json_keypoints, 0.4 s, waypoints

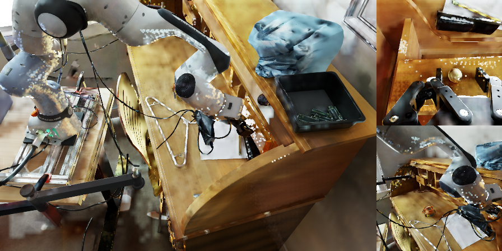R 731 -81 198, 63 23 -75, -33 95 1, 54. Camera 552 -757 1001, -3 64 -77, 100 4 0
{"arm": {"points": [655.4, -107.6, 287.5, 742.7, -115.6, 197.6, 718.5, -45.5, 198.4]}}

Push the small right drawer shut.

{"arm": {"points": [668.7, -107.1, 286.4, 755.3, -117.6, 196.0, 731.9, -46.9, 196.1]}}
